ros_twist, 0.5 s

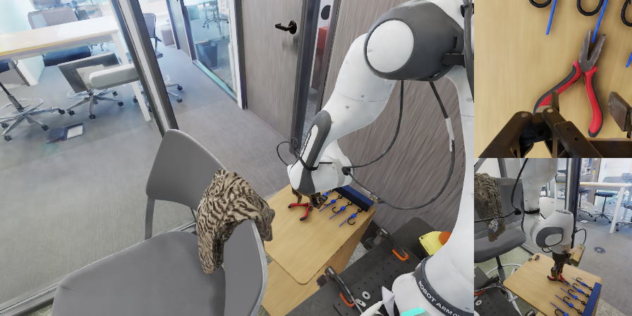R 424 -39 61, 1 5 -100, -98 -20 -2, 55. Camera 70 435 840, 65 -35 -67, -54 -83 -9

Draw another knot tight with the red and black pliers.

twist: {linear: {x: 0.005, y: 0.004, z: -0.051}, angular: {x: 0.00, y: 0.00, z: -0.16}}
gripper: {position: 0.087}
